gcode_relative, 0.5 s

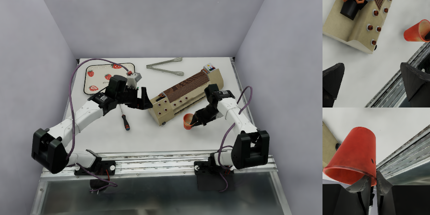R 193 -195 126, -2 27 -96, -88 -46 -11, 8. L 272 56 200, 44 -68 -59, -47 -73 50, 86. Camera -189 -6 958, 50 -3 -86, -1 -100 3

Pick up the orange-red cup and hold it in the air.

T1 G91 G1 X-16.6 Y22.2 Z-3.9 A0.0 B0.4 C5.9 S0.0
T2 G91 G1 X-57.4 Y-62.9 Z-15.1 A1.4 B-39.8 C-36.1 S87.0
